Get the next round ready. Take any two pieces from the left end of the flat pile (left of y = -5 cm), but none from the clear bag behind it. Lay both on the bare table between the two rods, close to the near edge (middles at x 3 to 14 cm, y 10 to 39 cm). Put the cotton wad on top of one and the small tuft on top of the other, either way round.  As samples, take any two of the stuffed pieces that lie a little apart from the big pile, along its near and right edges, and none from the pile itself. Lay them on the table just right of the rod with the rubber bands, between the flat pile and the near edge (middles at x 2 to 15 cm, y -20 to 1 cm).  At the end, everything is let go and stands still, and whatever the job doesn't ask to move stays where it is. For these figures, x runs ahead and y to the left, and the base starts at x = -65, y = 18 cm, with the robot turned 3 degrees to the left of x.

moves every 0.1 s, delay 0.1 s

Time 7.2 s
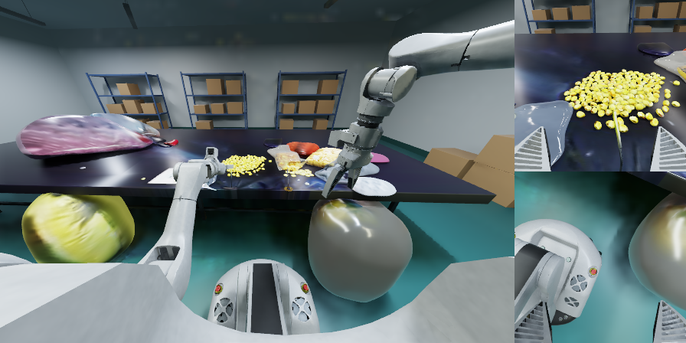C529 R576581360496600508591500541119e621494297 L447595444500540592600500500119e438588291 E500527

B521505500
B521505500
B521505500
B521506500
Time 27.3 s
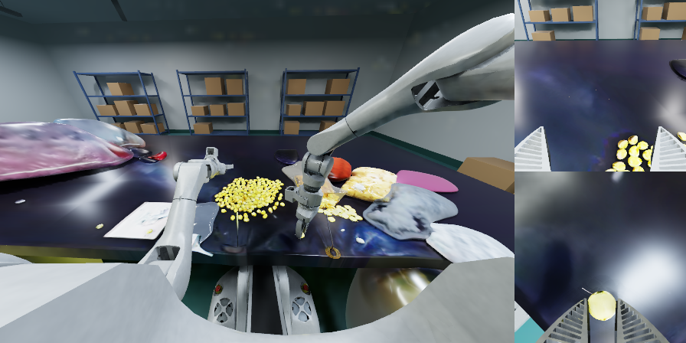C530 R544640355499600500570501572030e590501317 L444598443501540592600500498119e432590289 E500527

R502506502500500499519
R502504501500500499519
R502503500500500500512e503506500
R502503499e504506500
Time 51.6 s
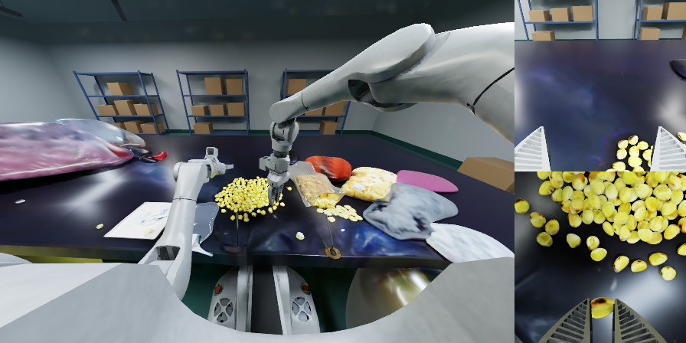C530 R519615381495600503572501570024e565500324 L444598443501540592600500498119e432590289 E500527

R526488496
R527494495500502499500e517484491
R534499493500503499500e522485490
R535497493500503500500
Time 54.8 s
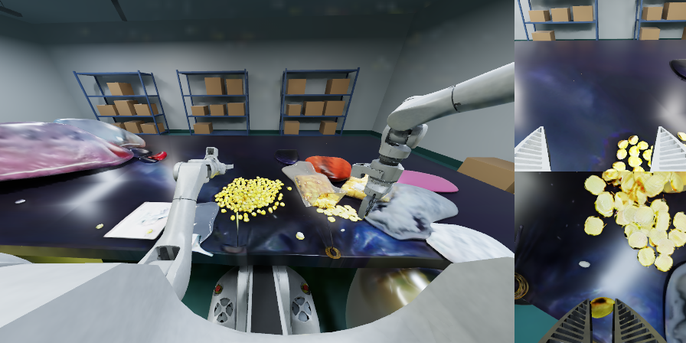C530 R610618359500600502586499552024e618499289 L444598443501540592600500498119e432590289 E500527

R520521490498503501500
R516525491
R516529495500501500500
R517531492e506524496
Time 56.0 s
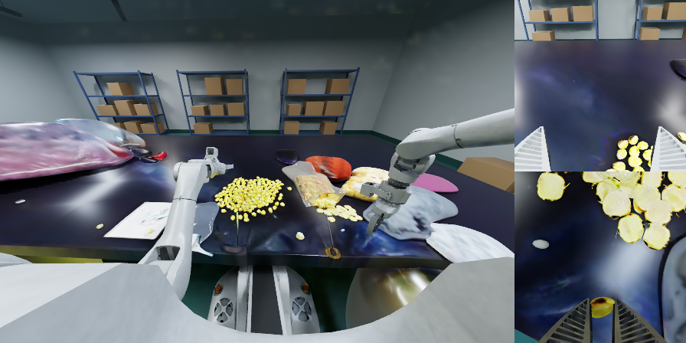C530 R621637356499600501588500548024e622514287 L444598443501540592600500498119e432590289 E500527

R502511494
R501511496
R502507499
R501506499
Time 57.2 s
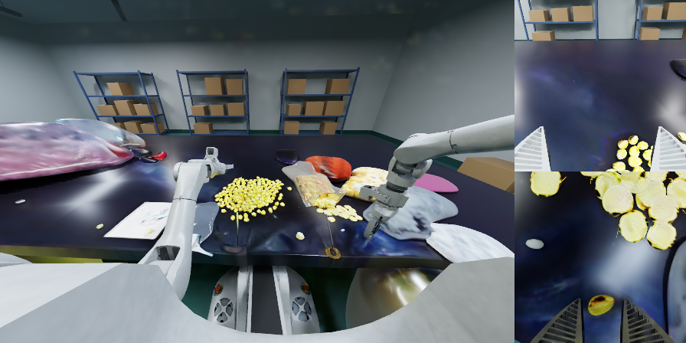C530 R621641355499600500588501548043e622516287 L444598443501540592600500498119e432590289 E500527

hold
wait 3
R500493500
R500487500
R499478501
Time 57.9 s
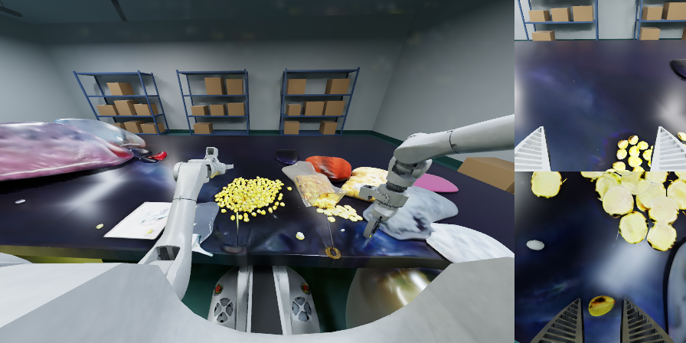C530 R621640355499600500588501548043e622516287 L444598443501540592600500498119e432590289 E500527

R497474501
R489481509500500499496
R482491514
R476498518
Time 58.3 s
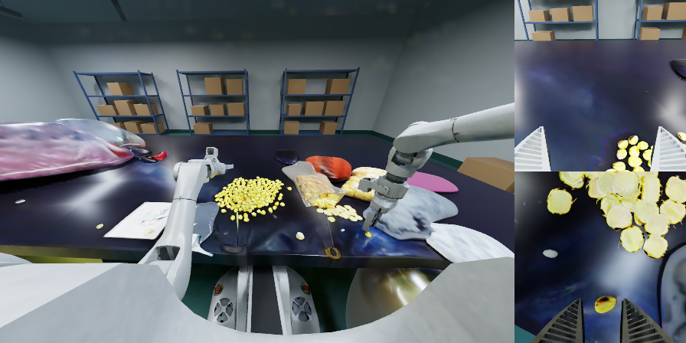C530 R616632359499600501588501548039e620513290 L444598443501540592600500498119e432590289 E500527

R475502517
R477503517
R477503516
R476502517
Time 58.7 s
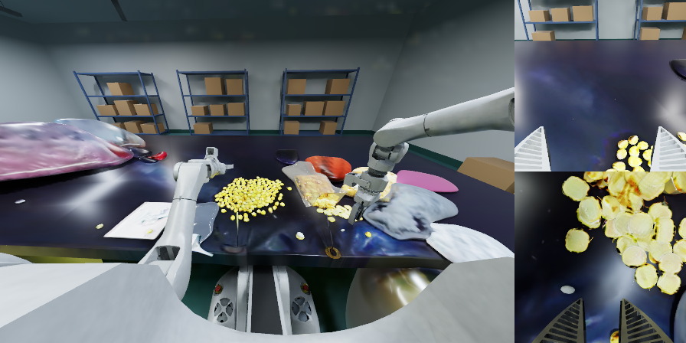C530 R605632368499600501588501547039e615513299 L444598443501540592600500498119e432590289 E500527

R478502515
R485502510
R488502508
R489502508
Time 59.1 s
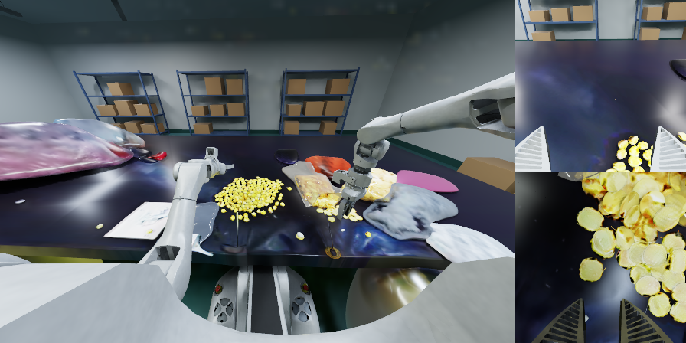C530 R597632374499600501588501548039e609513306 L444598443501540592600500498119e432590289 E500527

R491501506
R493501504e491495507
R494501503e492494506
R495498507
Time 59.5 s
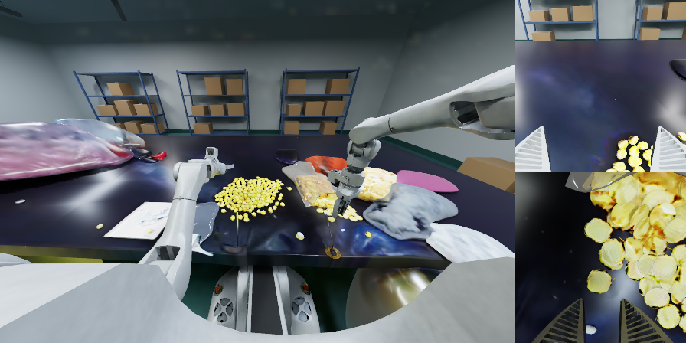C530 R593633375499600500588501547039e606514309 L444598443501540592600500498119e432590289 E500527

R498497505
R499499503
R497500503
R495500503
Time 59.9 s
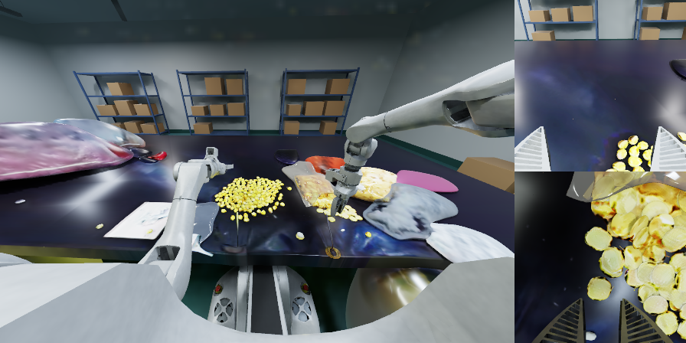C530 R592632378500600500588500548039e604513310 L444598443501540592600500498119e432590289 E500527

R495500502
R498500500
R500500498e499495500
R500500497e499494500
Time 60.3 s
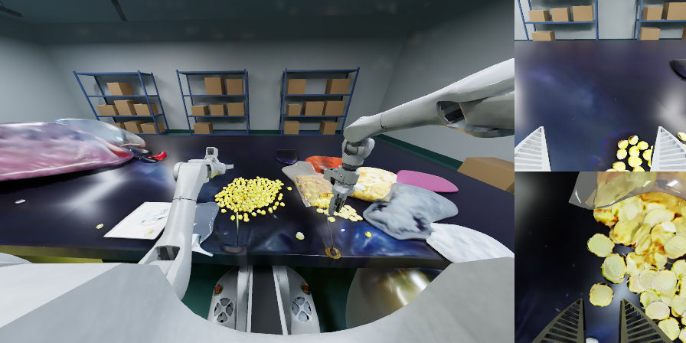C530 R591633378500600500588500548039e603513311 L444598443501540592600500498119e432590289 E500527

R501498501
R501498502
hold
hold
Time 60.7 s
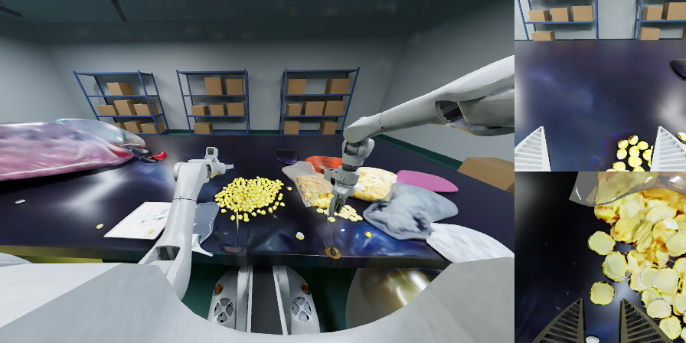C530 R591633378500600500588500548039e602512311 L444598443501540592600500498119e432590289 E500527

hold
hold
hold
hold
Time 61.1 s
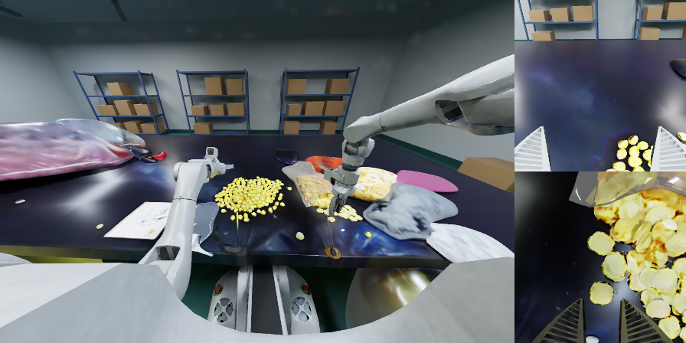C530 R591632378500600500588500548039e602512312 L444598443501540592600500498119e432590289 E500527

R500503500
R499507501
R499516501
R500524500
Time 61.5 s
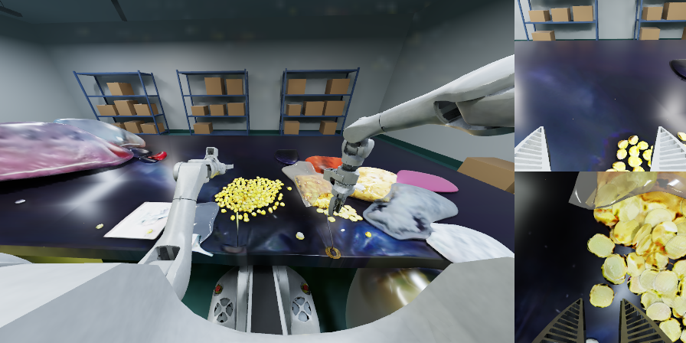C530 R591634379500600500588500548039e602513312 L444598443501540592600500498119e432590289 E500527

R499522499
R499516498
R499510499
R499508499
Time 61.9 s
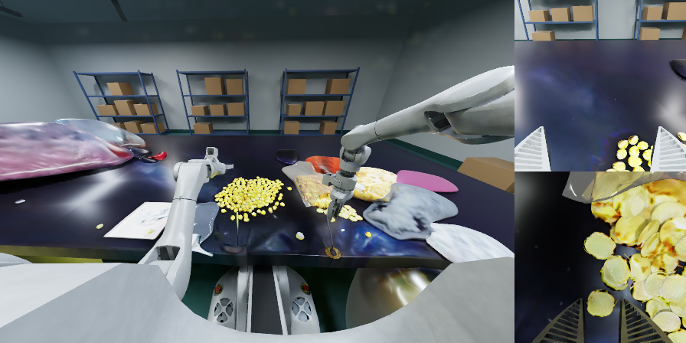C530 R591640379500600500588500547039e601516313 L444598443501540592600500498119e432590289 E500527

R498506499
R498505499
R499504500
R499504500
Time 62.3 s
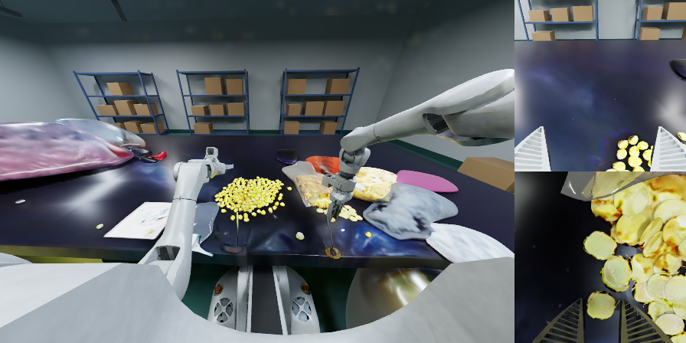C530 R591641379500600500588500547039e601517313 L444598443501540592600500498119e432590289 E500527

R499503499
R498503499
R498502499500499500495
R499502499500499500495
R500502499500500500495
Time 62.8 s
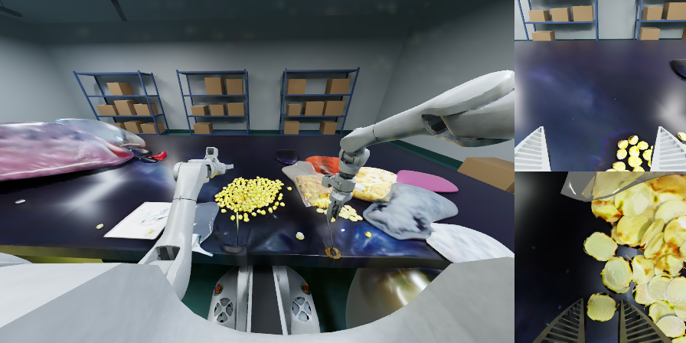C530 R590642379500600500588500548034e601518313 L444598443501540592600500498119e432590289 E500527

R500502499500500500495
R500502499500500500495
R499501499500500500495
R499501499500500500495
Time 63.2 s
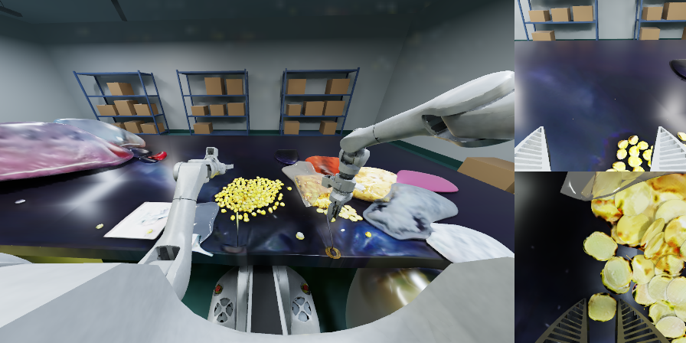C530 R591642379500600500588500548031e601518313 L444598443501540592600500498119e432590289 E500527

R499501499500500500495
R499501499500500501509
hold
R500494499
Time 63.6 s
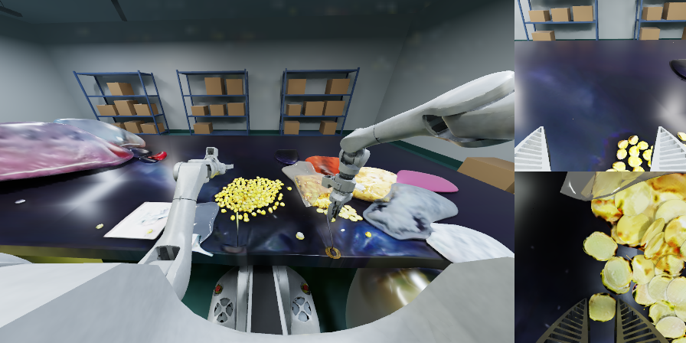C530 R591642379500600501588500548029e601517313 L444598443501540592600500498119e432590289 E500527

R500488499
R501477500
R503471500
R503472501
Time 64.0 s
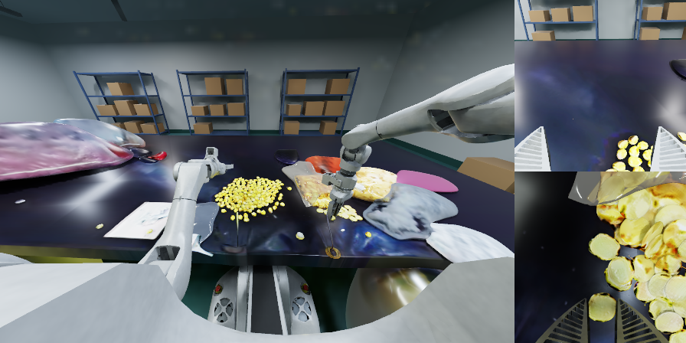C530 R589637379499600500588501548030e602515312 L444598443501540592600500498119e432590289 E500527

R504476501
R504485500
R503493499
R503498498
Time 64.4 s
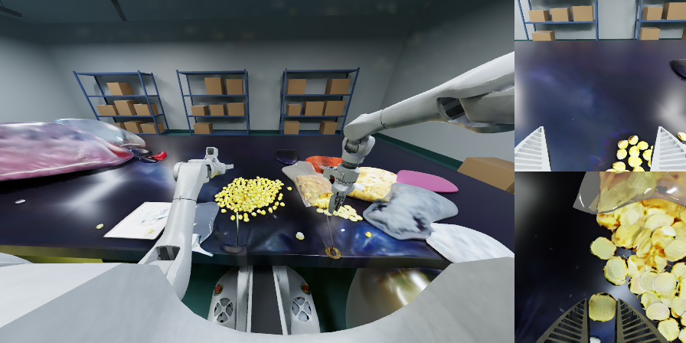C530 R589630379498600501588501548030e602511311 L444598443501540592600500498119e432590289 E500527

R503499499
R504499499
R504499499
R503498500
hold
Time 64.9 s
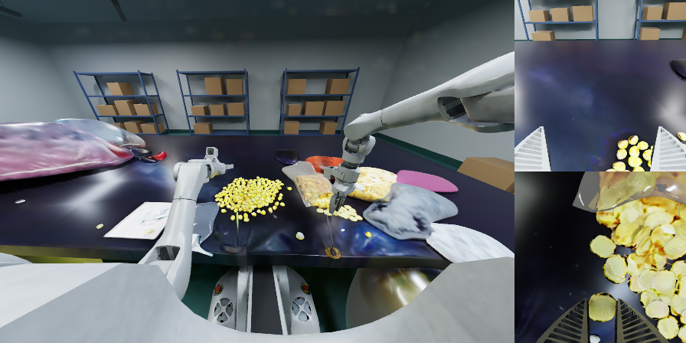C530 R590630379499600501588501548030e602511311 L444598443501540592600500498119e432590289 E500527

hold
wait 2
R500494500
R499489500
R494475498500498500500
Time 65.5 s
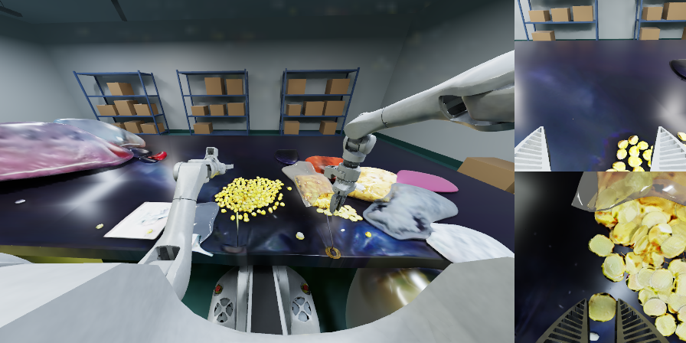C530 R591628379499600501588500548030e602509311 L444598443501540592600500498119e432590289 E500527

R488464496
R478463493500495500500
R468467490500493500500
R463479489501492500500
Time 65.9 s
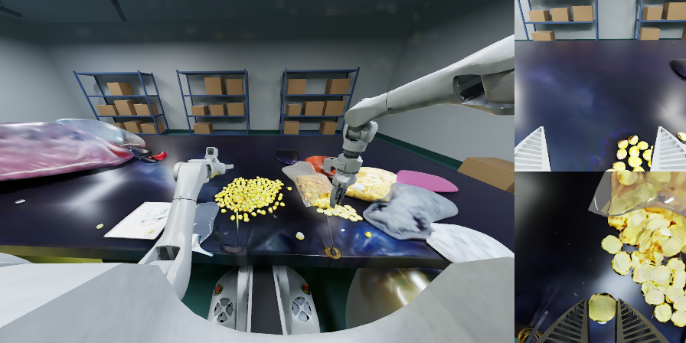C530 R585616376500600500586500552030e602502310 L444598443501540592600500498119e432590289 E500527

R463489489501492500500e491479499
R465496488500492500500e489481501
R465496492501491500500
R464498490501491500500
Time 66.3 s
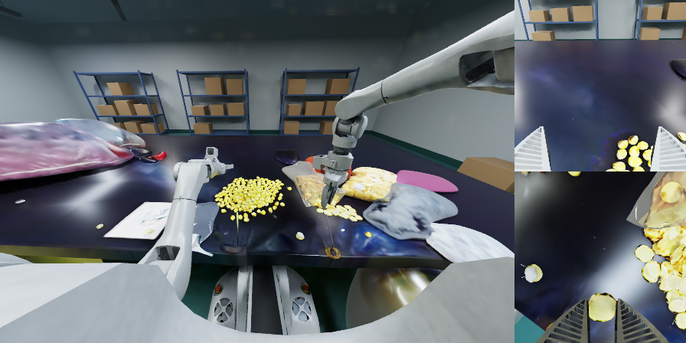C530 R572613371500600500580500560030e599495309 L444598443501540592600500498119e432590289 E500527

R461499489501492501500
R461500488500492501500
R462501488500491501500e484489505
R461502488500491500500e483489506
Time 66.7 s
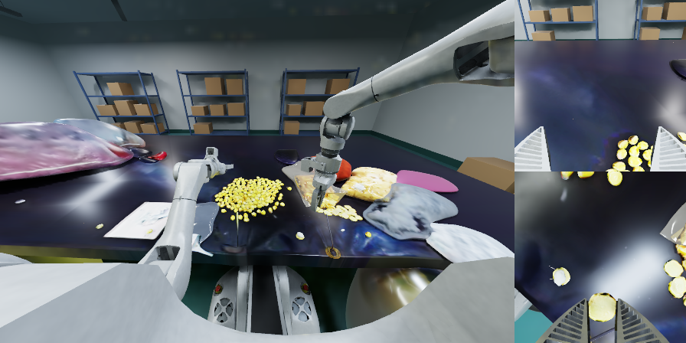C530 R558612366500600500573501568030e595493311 L444598443501540592600500498119e432590289 E500527

R463506489501492500500
R463510488501492501500
R464515486500492501500
R474511489499494500500
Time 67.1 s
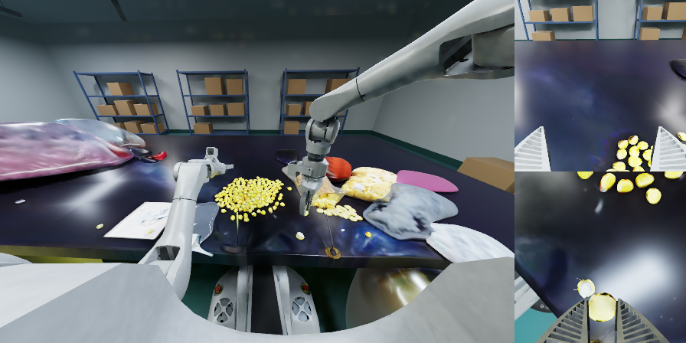C530 R543615362500600501564500577030e589491314 L444598443501540592600500498119e432590289 E500527

R476516490499495500500
R473523490500494501500
R470528487500493501500
R479519489499496501500
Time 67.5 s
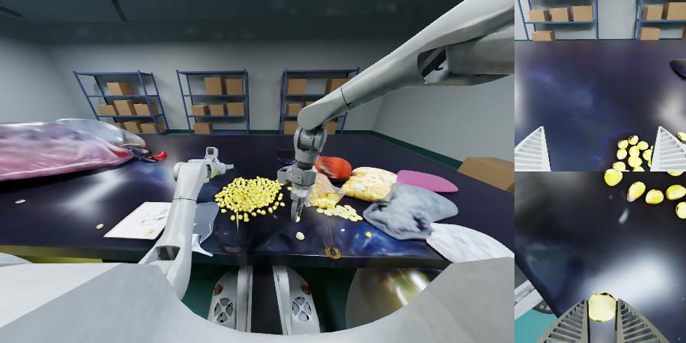C530 R536621359500600501559499581030e585493317 L444598443501540592600500498119e432590289 E500527

R483522491499497501500
R483526494499497501500
R482527493499497501500
R488518496
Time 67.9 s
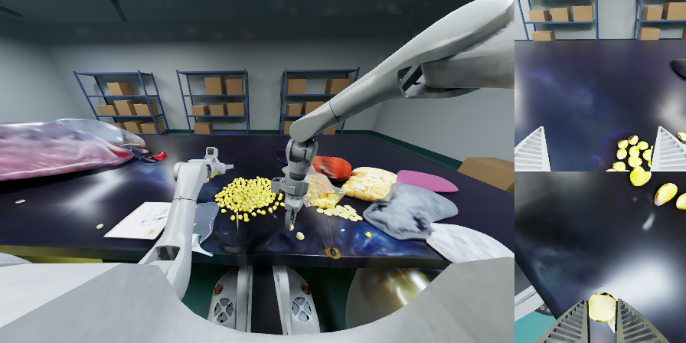C530 R530631356500600500555500583030e581498320 L444598443501540592600500498119e432590289 E500527

R492515497
R493515498
R494516498
R495514498
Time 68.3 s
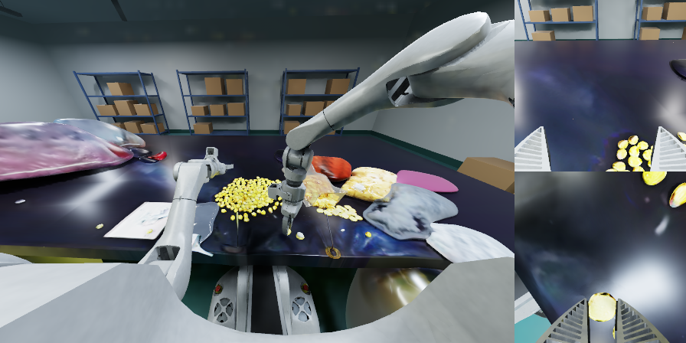C530 R528635356499600500555500584030e579501321 L444598443501540592600500498119e432590289 E500527

R497512499
R498508499
R498507500
R498508500
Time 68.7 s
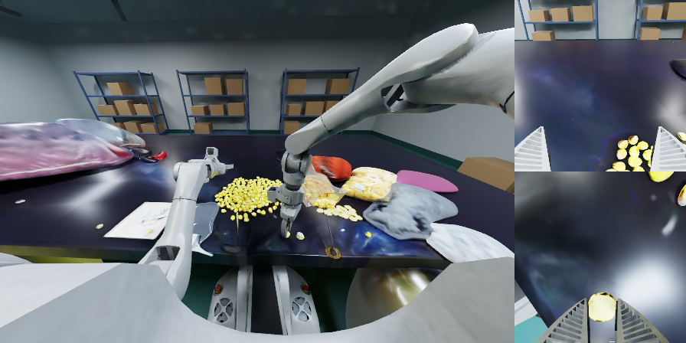C530 R528638355499600500555501584030e579503322 L444598443501540592600500498119e432590289 E500527

R499509500e502511502
R499508500e502511502
R498507498
R498505499500499500520
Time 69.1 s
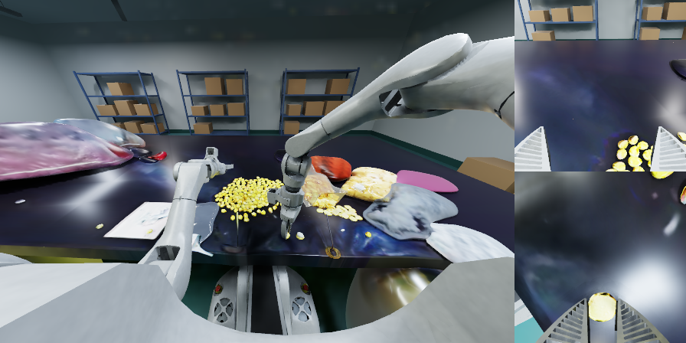C530 R528641355499600500555500584030e579506323 L444598443501540592600500498119e432590289 E500527

R497503499500499500520
R496501499500500500513
R496501499
R497501498
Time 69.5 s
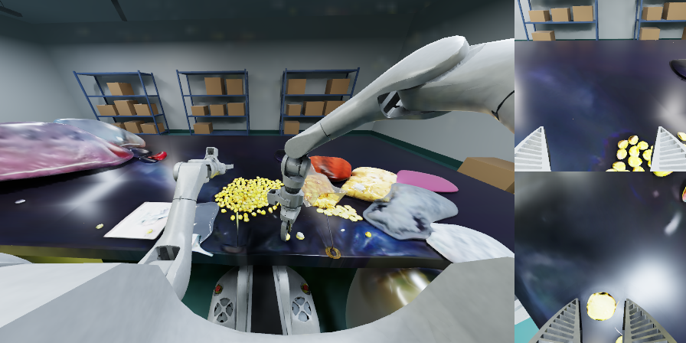C530 R528641356500600500554500584049e579506323 L444598443501540592600500498119e432590289 E500527

R497501498
R498501498
R498501499
hold
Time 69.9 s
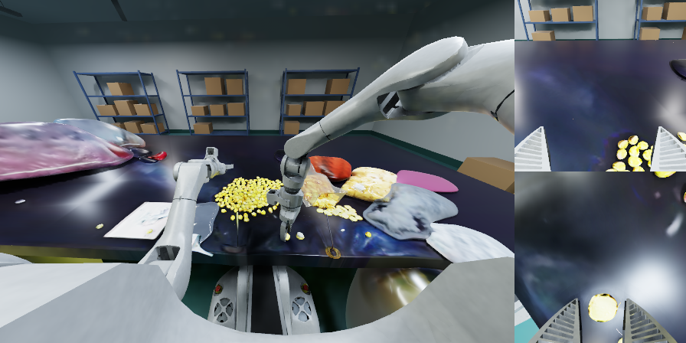C530 R528641355500600500554500584049e579506323 L444598443501540592600500498119e432590289 E500527

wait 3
R500493500
R500487500
R497478506500498500500
R494472511500496501500
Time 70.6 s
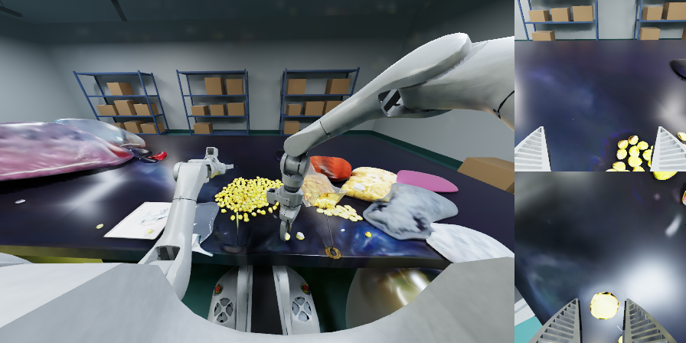C530 R527639355500600499554501584049e578505323 L444598443501540592600500498119e432590289 E500527

R489480524501493500496
R485490531501491500500
R482498531500490500500
R481501529500490500500
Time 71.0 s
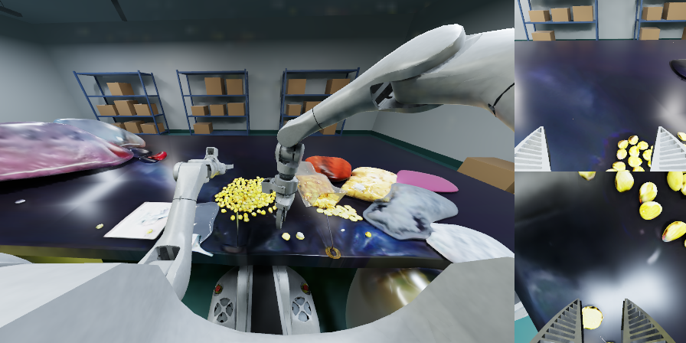C530 R521632366499600500543501590045e572505324 L444598443501540592600500498119e432590289 E500527

R480501530500490499500e473519507
R486501518500494500500e484514505
R488503515499495500500
R487502523500492500500
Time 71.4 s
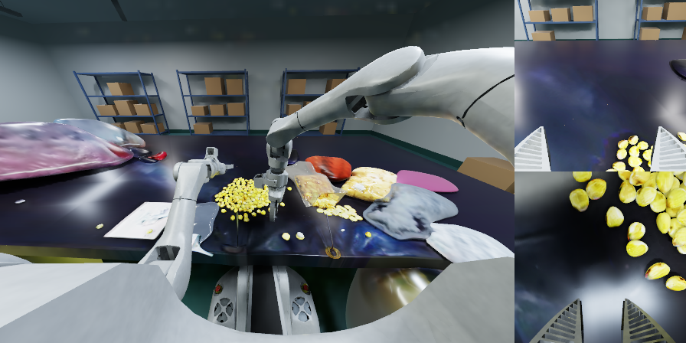C530 R515632375499600500534501594045e563510326 L444598443501540592600500498119e432590289 E500527

R484502526500491500500
R487502518500494500500
R489502514500495500500
R492502513500495500500
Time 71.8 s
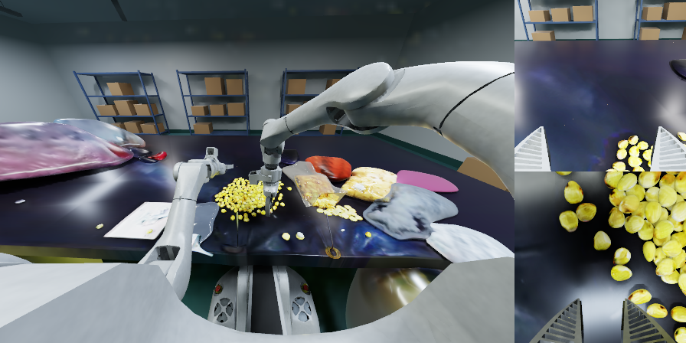C530 R510632383499600500526501597045e556514327 L444598443501540592600500498119e432590289 E500527

R493502512500496500500
R495502509500496499500
R496502508500497499500
R496501506500497500500
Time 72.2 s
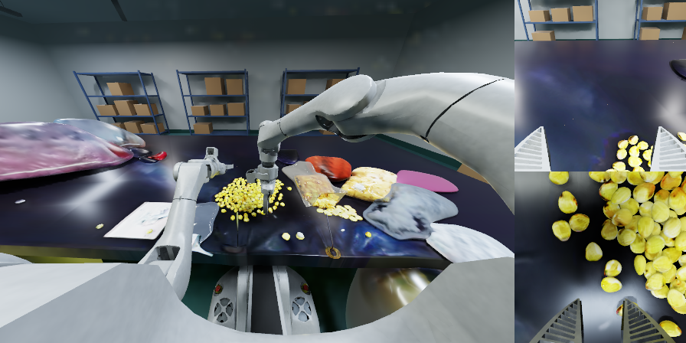C530 R507632388499600500521501598045e551518327 L444598443501540592600500498119e432590289 E500527

R499501504
R500501504
R500501505500498499500
R499501506
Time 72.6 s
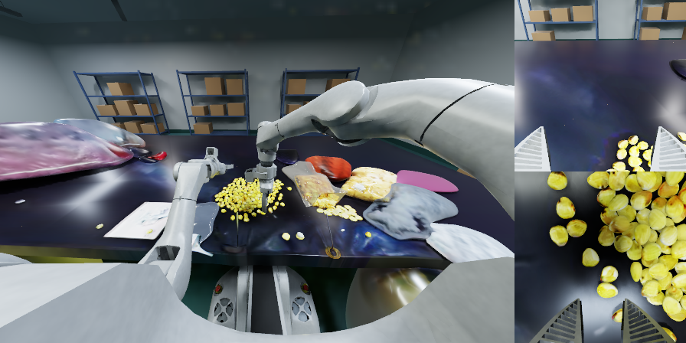C530 R506632390499600499519501598045e549520327 L444598443501540592600500498119e432590289 E500527

R499501505
R500501502
R501501501e504504501
R502501501e504504501
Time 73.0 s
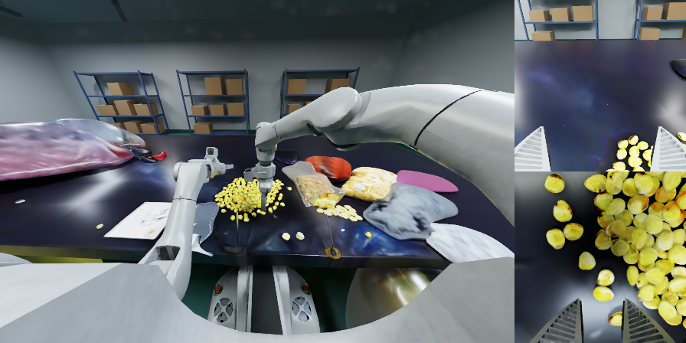C530 R505632391499600500517500599045e547522326 L444598443501540592600500498119e432590289 E500527

R503502499
R503501500
R502500500
R502500500
R502500500
hold
